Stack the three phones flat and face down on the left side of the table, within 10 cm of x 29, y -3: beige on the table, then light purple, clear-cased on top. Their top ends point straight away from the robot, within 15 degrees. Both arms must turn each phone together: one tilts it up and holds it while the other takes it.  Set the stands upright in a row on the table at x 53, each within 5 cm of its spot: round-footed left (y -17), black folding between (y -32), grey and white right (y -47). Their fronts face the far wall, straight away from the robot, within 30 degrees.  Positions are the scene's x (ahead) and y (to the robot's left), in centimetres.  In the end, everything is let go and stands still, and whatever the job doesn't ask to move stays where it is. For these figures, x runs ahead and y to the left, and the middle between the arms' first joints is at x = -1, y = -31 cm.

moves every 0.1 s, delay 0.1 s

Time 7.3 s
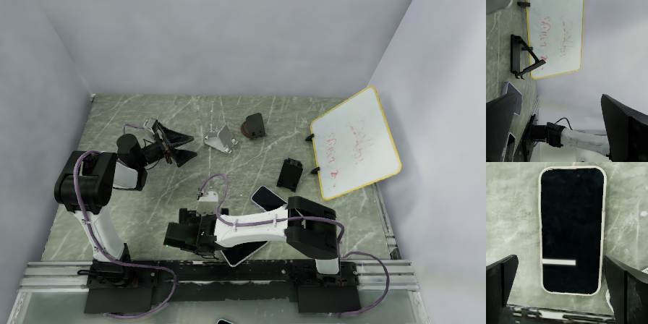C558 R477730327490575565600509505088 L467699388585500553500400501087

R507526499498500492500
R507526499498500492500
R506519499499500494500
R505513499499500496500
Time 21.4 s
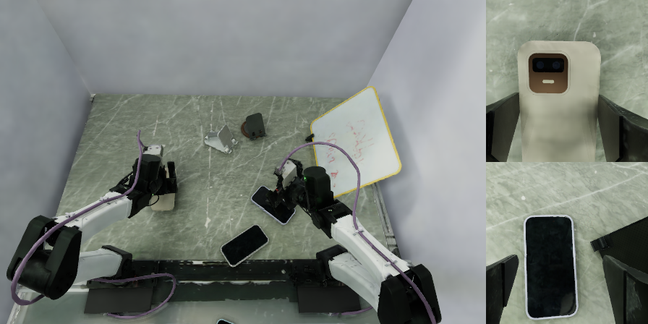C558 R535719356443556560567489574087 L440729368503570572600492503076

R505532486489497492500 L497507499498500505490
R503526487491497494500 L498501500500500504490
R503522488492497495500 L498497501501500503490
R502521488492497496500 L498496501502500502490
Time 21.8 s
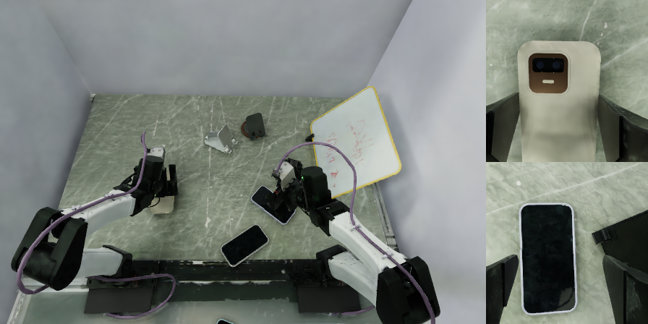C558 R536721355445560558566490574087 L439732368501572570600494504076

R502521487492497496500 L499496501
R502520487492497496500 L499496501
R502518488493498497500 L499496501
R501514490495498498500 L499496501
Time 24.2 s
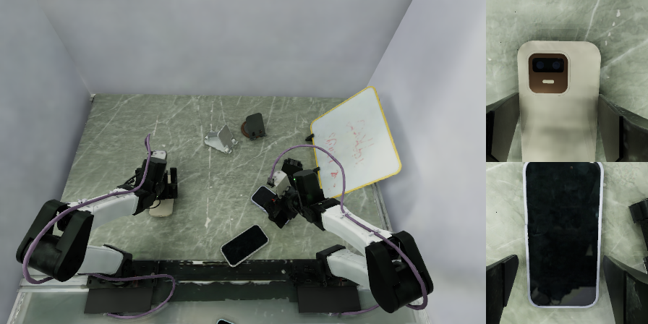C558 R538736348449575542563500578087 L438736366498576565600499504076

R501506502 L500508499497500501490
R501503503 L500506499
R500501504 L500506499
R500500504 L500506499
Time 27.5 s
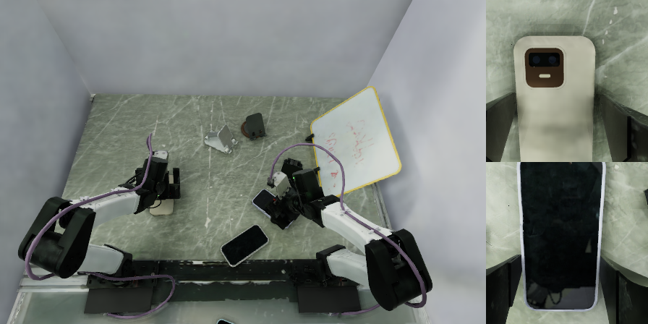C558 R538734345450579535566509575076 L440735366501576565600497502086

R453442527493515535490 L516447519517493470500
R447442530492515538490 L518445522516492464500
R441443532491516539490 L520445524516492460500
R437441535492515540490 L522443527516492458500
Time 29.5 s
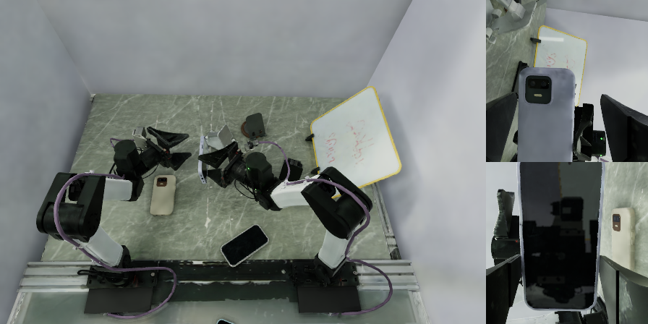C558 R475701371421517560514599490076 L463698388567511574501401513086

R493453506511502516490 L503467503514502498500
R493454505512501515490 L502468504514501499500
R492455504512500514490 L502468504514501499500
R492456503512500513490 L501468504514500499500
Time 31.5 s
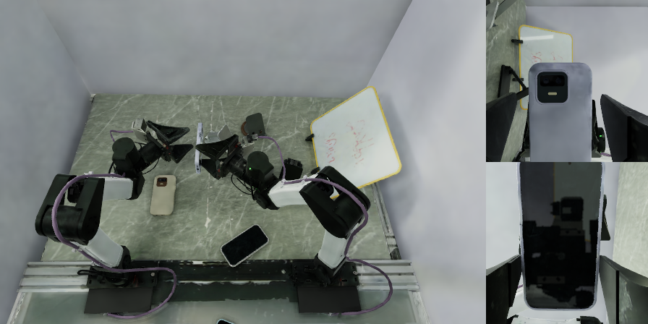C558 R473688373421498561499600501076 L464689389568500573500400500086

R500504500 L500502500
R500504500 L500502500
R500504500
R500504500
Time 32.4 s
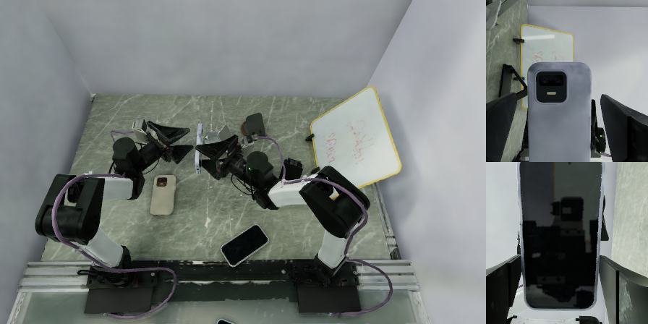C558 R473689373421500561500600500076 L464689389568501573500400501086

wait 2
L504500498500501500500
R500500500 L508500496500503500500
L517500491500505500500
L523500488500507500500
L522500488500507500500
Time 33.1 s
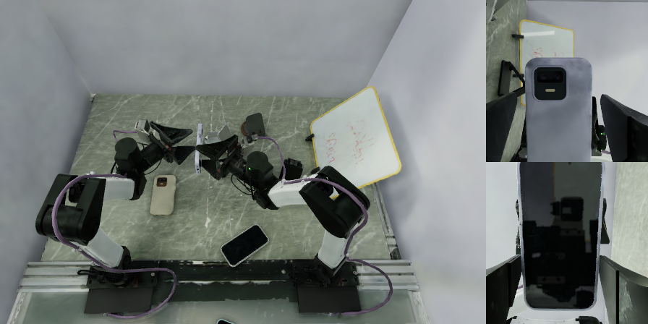C558 R473689373421500561500600500076 L469689387571501570500400501086

L518500490500505500500
L508501497499504501500
L503501501499503501500
L500501503
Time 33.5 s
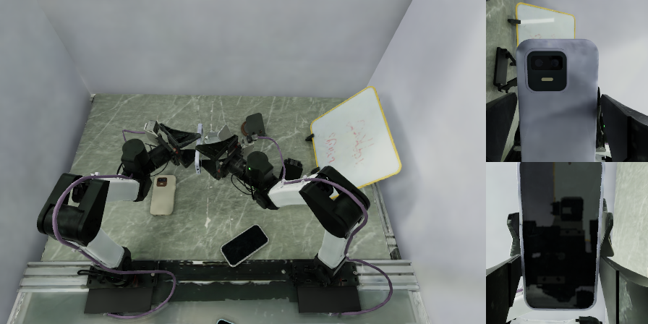C558 R473689373421500561500600500076 L473690384575501566501400501086

L499500504
L499500503499501501474
L499501503499501501473
L500500503499501501480
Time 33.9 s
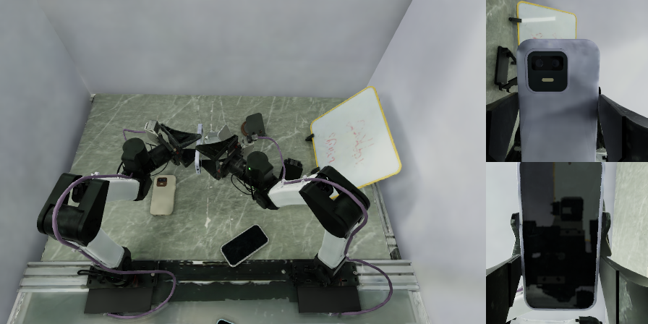C558 R473689373421500562499600500076 L473690384575502566501400501076

L499500503499501500485
L499500502500501500485
L500499501500500500485
hold
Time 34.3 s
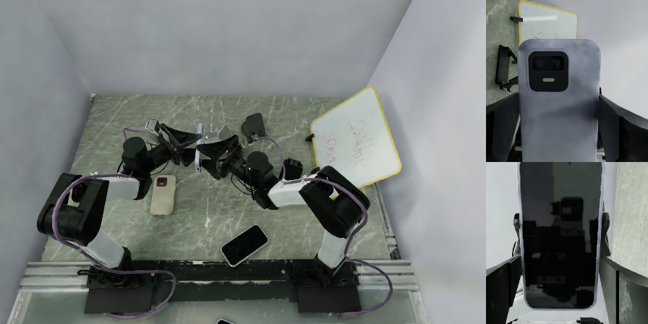C558 R473689373422500562499600499076 L473690384576503565502400502076

hold
hold
hold
R499500500501500499514
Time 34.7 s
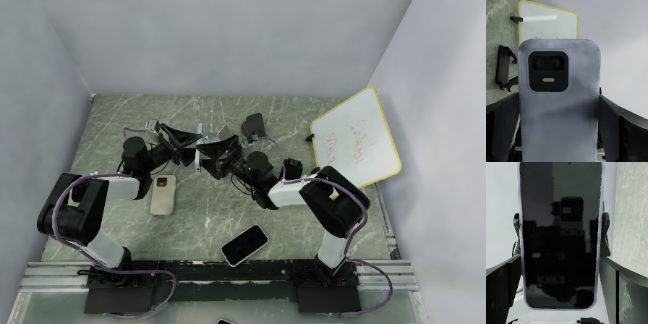C558 R473689373422500562499600499076 L474689384576503565502400502076

R499500500501500499511
R499500500501500500510
L499498501
R500502500 L499497501
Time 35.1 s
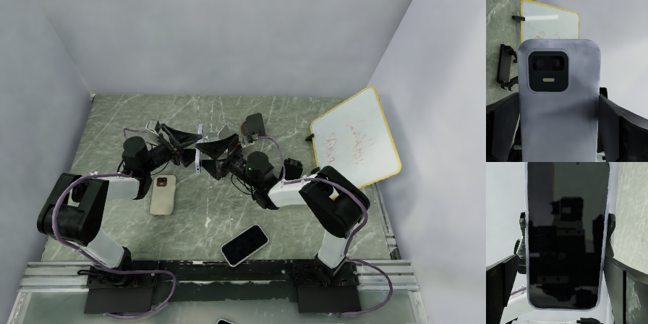C558 R473689373422499562499600500086 L474690384576504565502400503076

R500502500 L499497501
R500502500 L499497501
R503502498500498498500 L496501500501501501490
R507502495501496498500 L493505499500501503490
R512498491507492495500 L487511498499500509490
R517495488511489493500 L484518496499500515490
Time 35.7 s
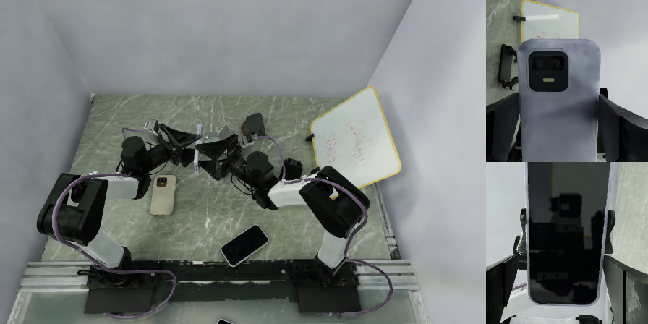C558 R472689372419499559500600502086 L472691384576504565504400502076

R520490483520485490500 L481524493499499524490
R520483477526482489500 L479525489500498529490
R517491468530479487500 L479522486503499533490
R515503462530477485500 L477523485504499536490
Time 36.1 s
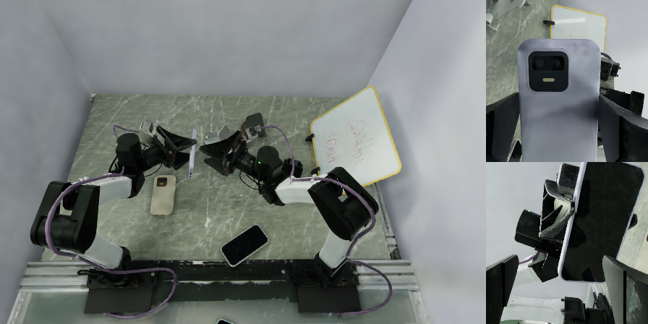C558 R477683369412493547505597525086 L466697383572521566526403503076

R515518460530477483500 L472528486504498538490
R516524459529477483500 L468533485503497539490
R518528458529478483500 L466534484503496540490
R519530458529478483500 L464532484503496540490
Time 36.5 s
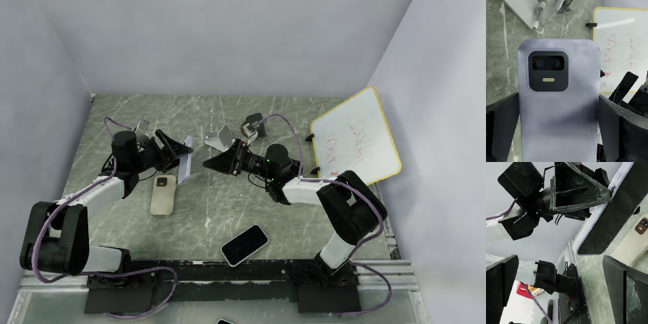C558 R481686359403494525509583555086 L459704380560540569556417499076

R520534457528478483500 L464530485504496541490
R521538458527478482500 L464529486504496541490
R522542457526479481500 L464529486504496541490
R523545457525479481500 L466529484504496540490
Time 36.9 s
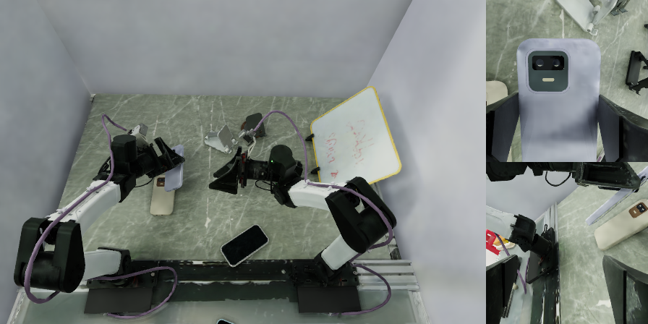C558 R485691349400502504505560580086 L449710378540555574582443498076

R524547456524479481500 L467529482503496539490
R524549455523479480500 L468529481502495539490
R525550454522479480500 L473527483501496535490
R524549452522478480500 L477524484500496532490
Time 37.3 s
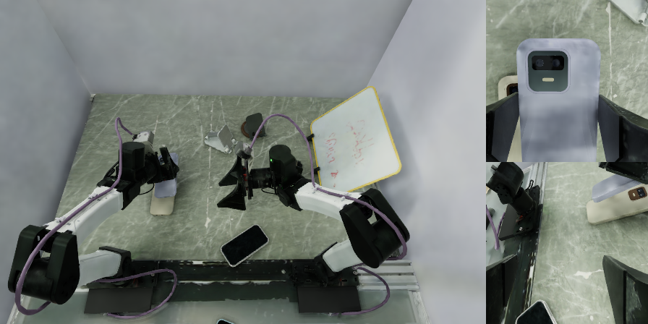C558 R489699341402517491497533594086 L443717374519562576596473498076

R524547452523478480500 L483525486497498525490
R525544454524478480500 L488527487494498519490
R524541458525479480500 L490527488492499513490
R524538462527480480500 L492528488492499510490
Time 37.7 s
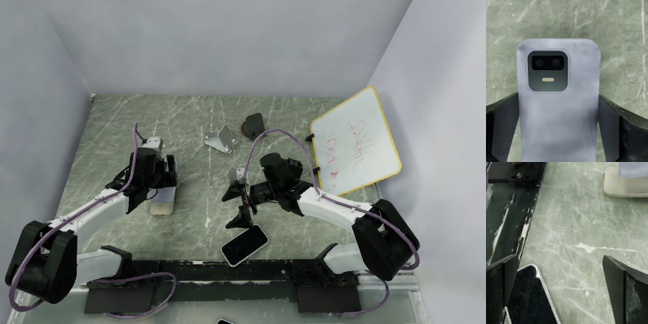C558 R493709330409535478479508598086 L441723372508566575599490498076

R524536466527480480500 L493519489494499507490
R524533469527481480500 L494513490496499505490
R523531473524482480500 L495510491497499505490
R521529476522483480500 L495509491497499505490
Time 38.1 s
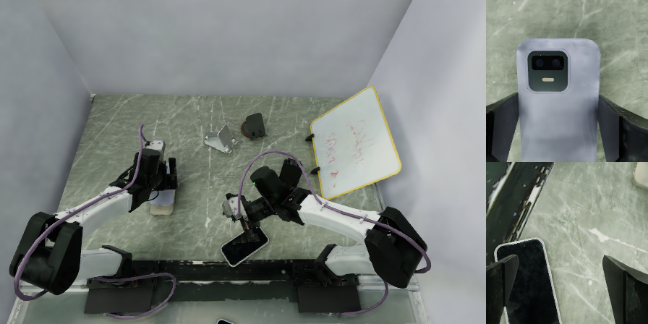C558 R496716321420554474460483590086 L441725371507568573600492498076

R519529481514487481500 L495509491497499504490
R518528485507490482500 L495510491497499504490
R516526490500495485500 L495509491497500504490
R515526491495498486500 L496508492498500503490
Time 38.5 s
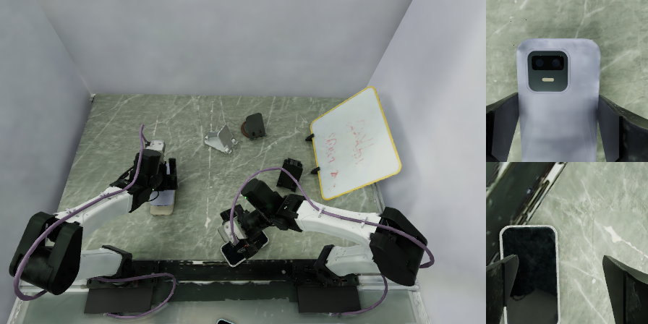C558 R498722317430566473446476581086 L440726370505569572600494499076

R514519490494500489500 L498504495
R513512490495500491500 L499501499
R512508490496500493500
R512507490495500493500 L500498502
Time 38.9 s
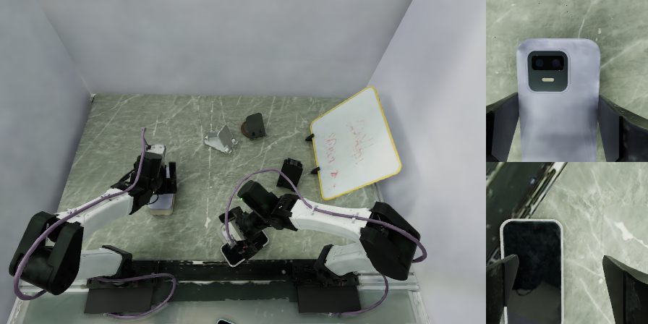C558 R498725317433569472445479581086 L439728369504571571600496499076

R512507491495500493500 L501498502
R512507491495500493500 L501498502
R511506491496500494500 L501498501
R508505493497500495500 L501498501
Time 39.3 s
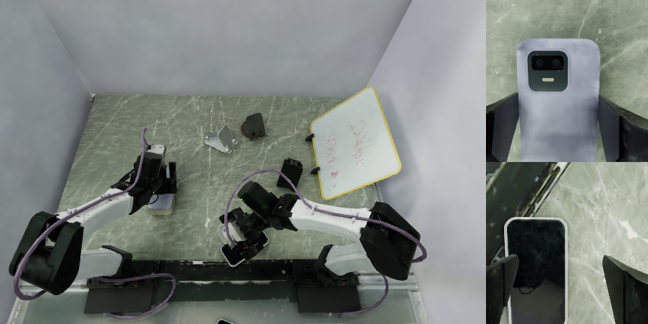C558 R500726316435570471444482581086 L439728369504571571600496499076

R506503495498500497500 L501498501
R503502498 L501498501
L501498501
L501498501
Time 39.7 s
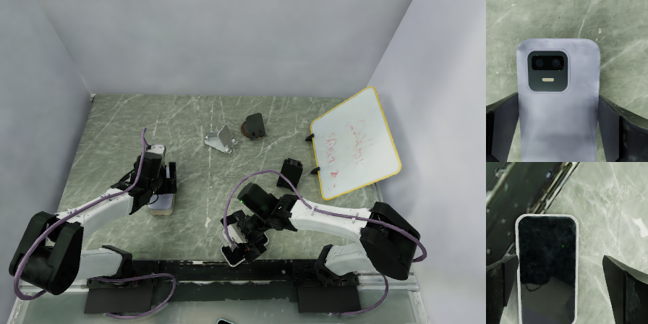C558 R501727314437572469444485581086 L439728369504571571600496499076

L500498501
L501498501
R500503500499501499500 L500500501500500500490
R501506500498501498500 L500502500
R504514498496501495500 L500507499497500501490
R506522497494501492500 L499512498496500502490
R507525496494501491500 L499516497494500502490
R507524496494501491500 L498520495492500503490
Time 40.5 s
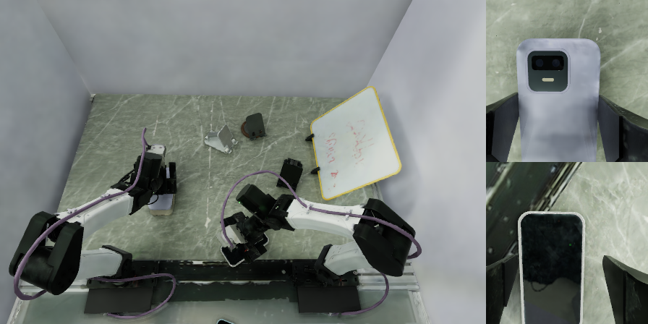C558 R503732314442574466443493582086 L439729368503572570600497499076

R506517497495501493500 L498519495493500503490
R504512498496501495500 L498516496494500502490
R502507499498501497500 L499512497495500502490
R501503500 L499511497496500501490
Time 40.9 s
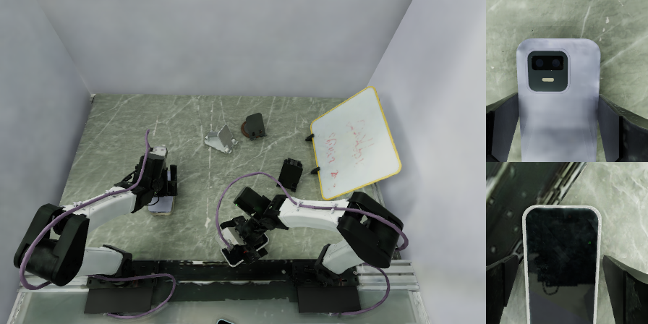C558 R504736313447577464443499582086 L439733367502575566600498499076

L499508498497500501490
L500505499
L499505499
L499505499
L499505499
L499505499
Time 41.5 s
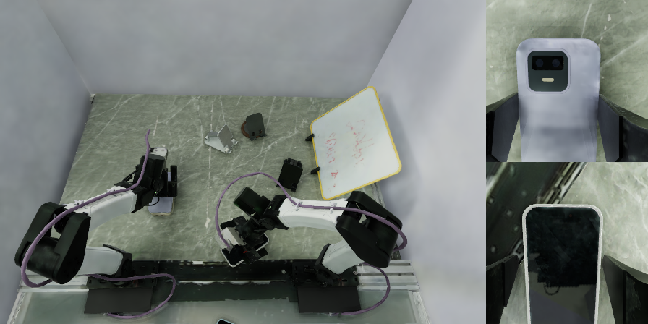C558 R504736313447577464443499582086 L439733367502575566600498499076

L500505499
L500505499
L500503500
hold
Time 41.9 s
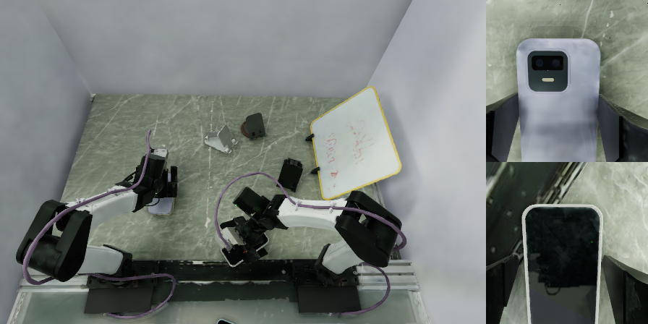C558 R504737313447577464443500582086 L439735367501576565600499499076

hold
hold
R500500500500500500473 L500500501500500500514
R500500500500500500473 L500500500500500500512
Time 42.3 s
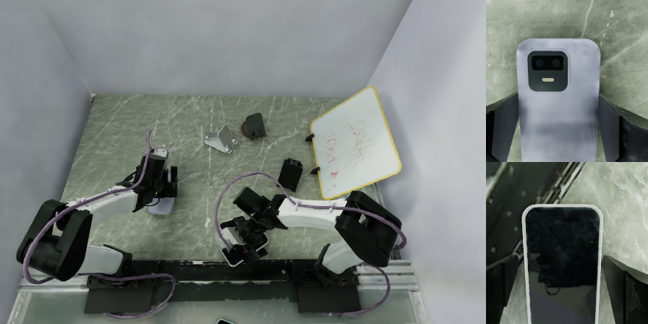C558 R504737313447577464443500582080 L439735367501576565600499499076

R500500500500500500480 L500500500500500500511
R500500499499500500485
R500500499499500500485
R500500499499500500485
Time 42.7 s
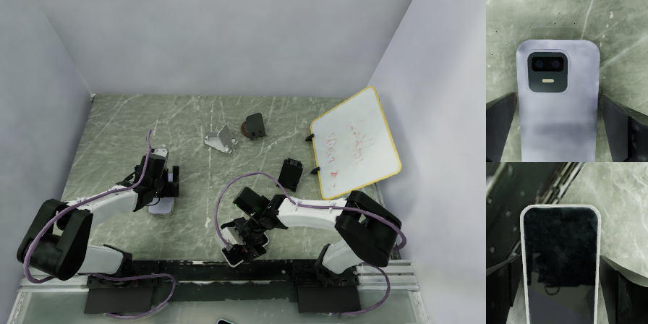C558 R504736313447577464443500582076 L439735367501576565600499499087

hold
R502496498499499499490 L500496500501500500500
R505491496499499498490 L500493502502500499500
R501477501502497503490 L502484504505500497500
R496463508507495508490 L504475506508500495500
R486449520516492519490 L509466507511501490500
R478441531523489528490 L513463506511501485500
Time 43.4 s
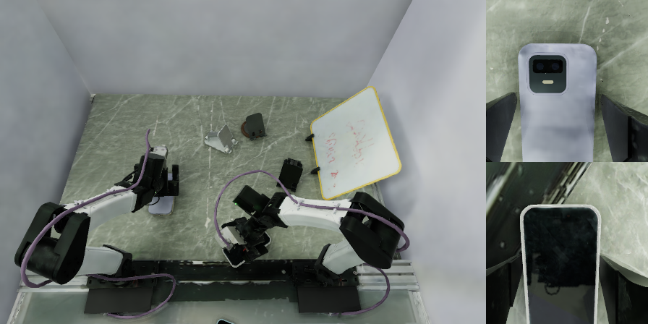C558 R504730313447577464442497581076 L440730369503572569600497499087

R476443537528487533490 L519463504508501476500
R475447538529486534490 L523465503506501468500
R473448538531485536490 L527465503504501461500
R471447538533484538490 L532463504503503458500
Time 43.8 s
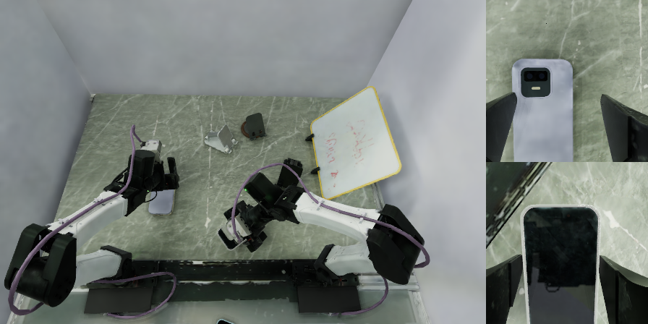C558 R500718324431568476441465573076 L443720371518563575597475498087

R472447537534484539490 L538461504503505456500
R474448534535484540490 L540460503502507455500
R477450532535484539490 L543458503501509455500
R478448532536484539490 L543458502500511455500
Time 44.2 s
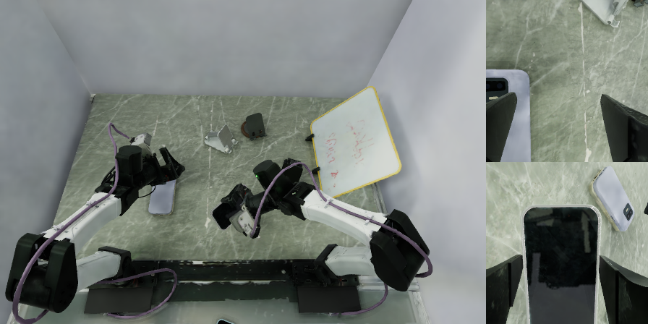C558 R494708336415550484451433556076 L452709373541549577580441495087

R479447531536485538490 L543461501498514457500
R480450529536485536490 L543463500497516458500
R484454524534487533490 L542464498495518459500
R486455522533488531490 L542461497495520460500
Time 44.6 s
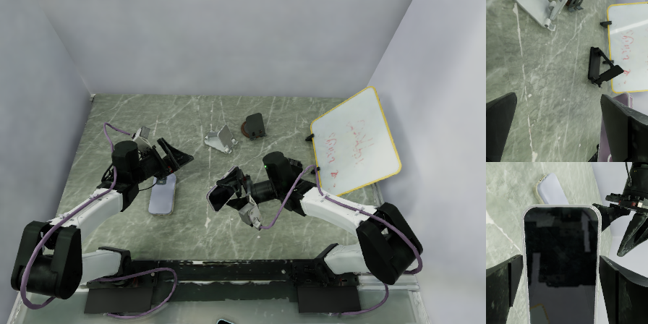C558 R489699346405528486469411534076 L463701376564532570552415491087

R489457518531489529490 L541461496493523463500
R492459516530490527490 L541460495492526465500
R494464513527491524490 L539460496492528469500
R496468512524493521490 L538464493492530472500
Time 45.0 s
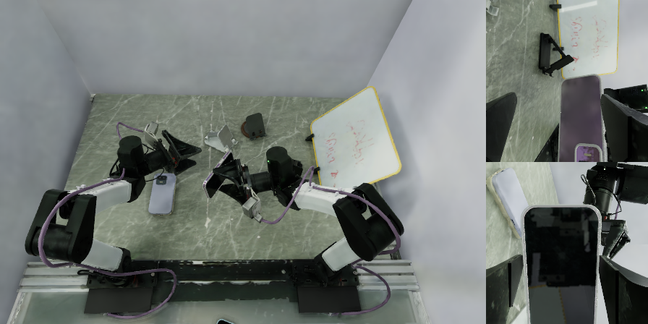C558 R486694354402511482486402516076 L473695378582514556521402494087

R498474509518495516490 L534474488492528479500
R499478507515497512490 L530482485493525484500
R500477505513499509490 L523488482495519490500
R501476503512499508490 L518493483497514495500
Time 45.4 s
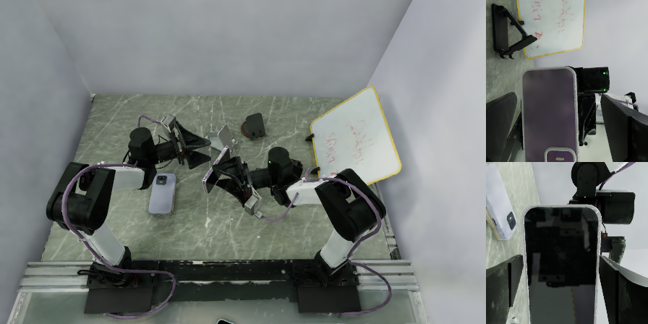C558 R485694356402505479493401509076 L483690378593502536503400499087

R501478503510500507490 L510495486498509497500
R501480504509501506490 L506497490499506499500
R501482504509501505490 L503499493499505499500
R501483504509501505490 L502500494499504499500
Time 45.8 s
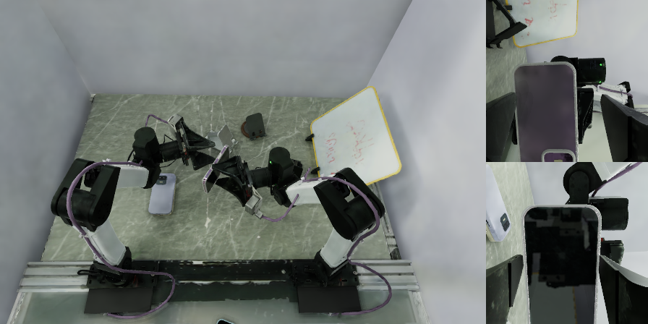C558 R484693355403503478495400507076 L485689376595501532501400499087

R501484504508501505490 L502500494499504499500
R501487503507501504490 L502501494499504499500
R501491501505501503490 L502501495498503500500
R500495500 L502501496
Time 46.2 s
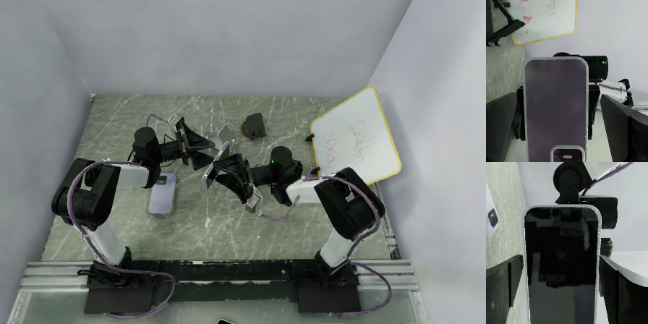C558 R485689357402501478499400501076 L485689375596500530500400499087

R500498500 L501500498
hold
hold
hold
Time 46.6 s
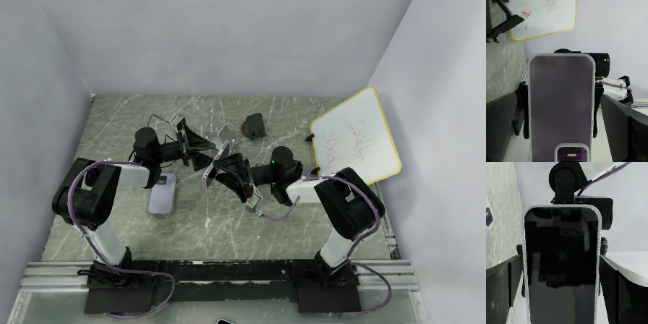C558 R485689357402500478500400500076 L486689375596500528500400500087

hold
hold
hold
hold
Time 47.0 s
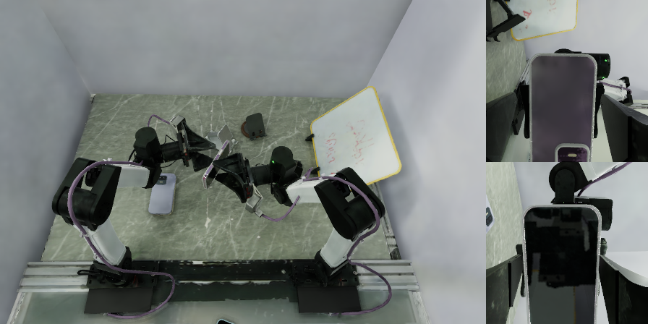C558 R485689357402500478500400500076 L486690375596501528501400501087

hold
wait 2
L489498503502495499500
L480497506502491499500
R503502500493502498490 L457498510502483500500
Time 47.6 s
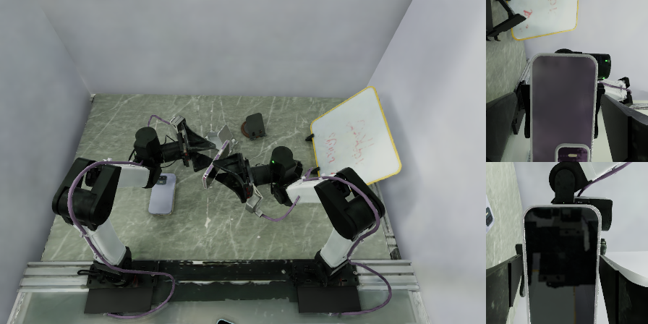C558 R485689357402500478500400500076 L485690375596501529501400502087

R505503501486504497490 L437497513502476500500
R509504500475508495490 L437497511502476500500
R513508499466511494490 L448498508503480500500
R514512500459513494490 L475502500502490500500
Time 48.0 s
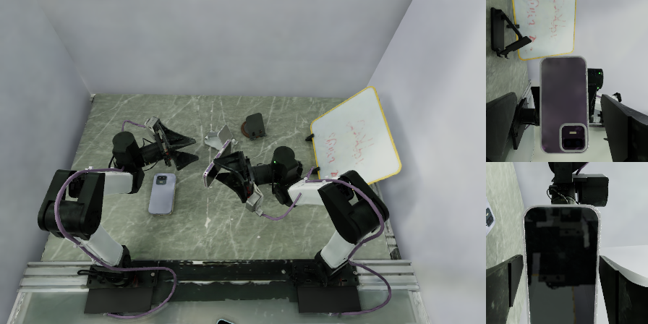C558 R486687356401500483498401512076 L466688379587501550500400501087

R513513502455514494490 L493505495501496500500
R511513506453515496490 L500504495
R509513507453515497490 L500502496
R507513507453515499490 L500501497
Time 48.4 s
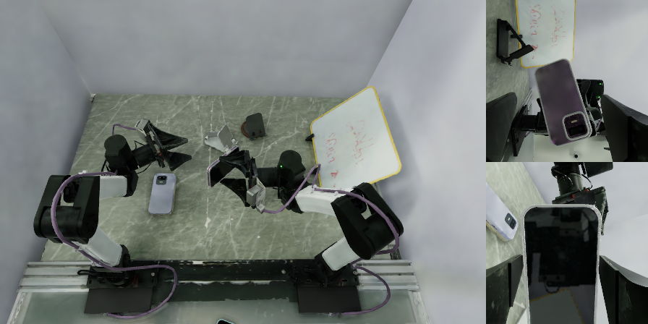C558 R490687357400499497499412547076 L464689379585501552500400502087

R505513508453514500490 L500501496
R503512508453514502490 L500501496
R501511507454514503490 L500501496
R499508508455513506490 L500500497
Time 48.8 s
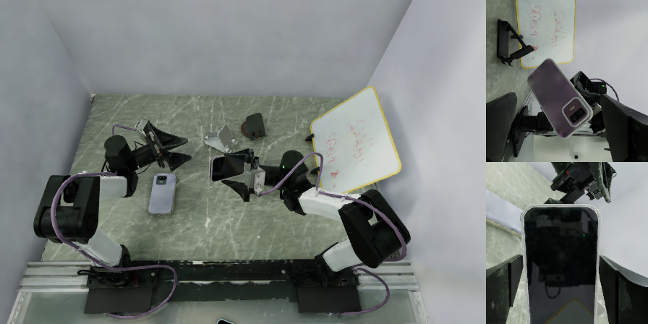C558 R492689360401500511509437577076 L464689378585501553500400502087

R498505508456513508490
R496502510457513510490
R495499511458514511490
R493495513459513513490
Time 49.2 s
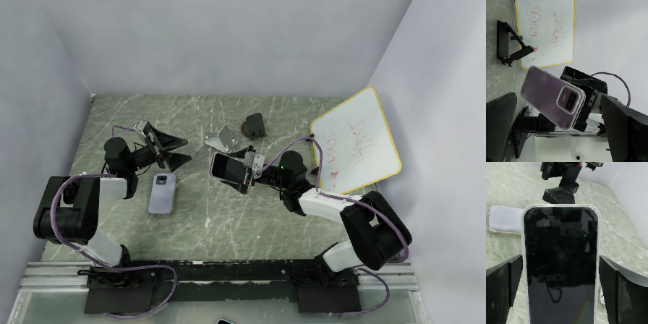C558 R492691362403501525523472593076 L464689378585500553500400500087

R492492515460514515490
R490490517461514517490
R489492517462514519490
R488495517461513520490
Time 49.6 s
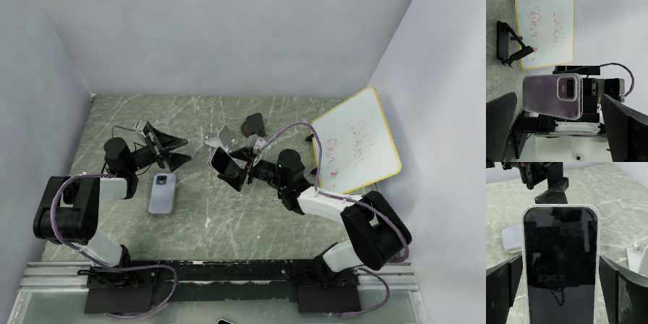C558 R491690365407501538538509592076 L464689378585500553500400500087

R488496518462513521490
R487492519464513523490
R486488519466514525490
R485486520467514527490
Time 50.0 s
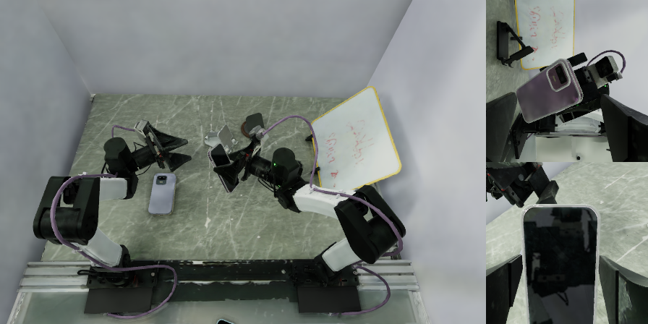C558 R489693369414504550546546576076 L464689378585500553500400500087

R485484520468514528490
R485482522470514530490
R485481522471515532490
R484481522472515533490
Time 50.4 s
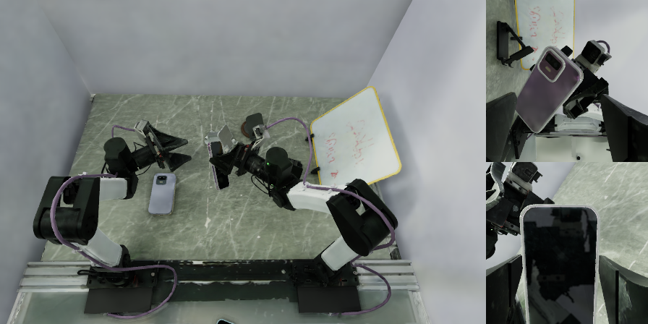C558 R486693374421505562544575549076 L464689378585500553500400500087

R483482522473515534490
R482481522474515536490
R481480523475515537490
R480481521478514535490
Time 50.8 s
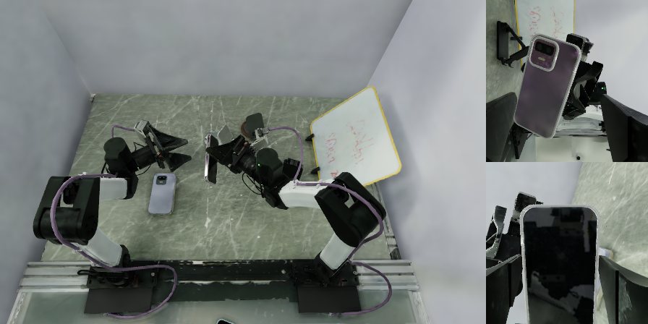C558 R482694379431507572529594519076 L464689378585500553500400500087

R479481520481513534490
R480482515488509527490
R482483511493505521490
R488483507497503515490
